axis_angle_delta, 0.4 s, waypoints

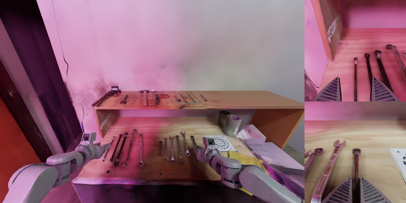R 602 -268 23, 84 -2 -55, -2 -100 0, 12. L 569 328 84, 84 0 -54, -1 -100 0, 59. Base. Camera 48 18 611, 91 1 -41, 1 -100 -1

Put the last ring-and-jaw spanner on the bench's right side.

right gripper: 2.6
left position: 0.0 0.0 -0.1; rotation: -0.93 -0.04 -0.38 0.4; gripper: 6.0
base: 0.0 0.0 0.0
